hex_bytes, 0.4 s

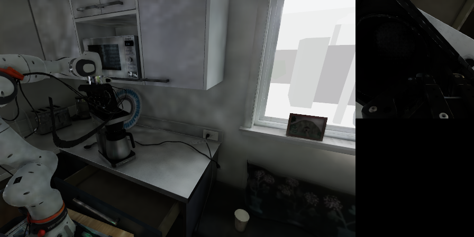R -492 343 1039, -3 100 2, -100 -3 3, 19. Camera 885, -1 37 93, 100 2 0

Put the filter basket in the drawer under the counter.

7FF80188E7FC801801C75
